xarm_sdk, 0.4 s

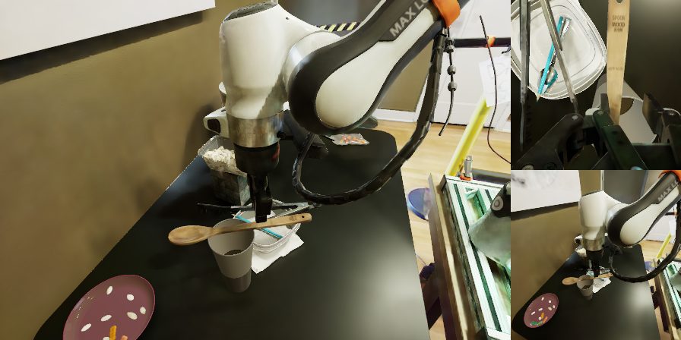R 511 216 229, 0 0 -100, -52 85 0, 39. Camera 358 562 604, 33 -74 -59, -92 -38 -5
arm.set_servo_cartesian([510.8, 215.8, 228.9, 180.0, 0.1, -148.7])
arm.set_gripper_position(373)

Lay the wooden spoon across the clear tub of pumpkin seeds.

arm.set_servo_cartesian([509.4, 210.2, 193.7, 180.0, 0.2, -149.6])
arm.set_gripper_position(371)
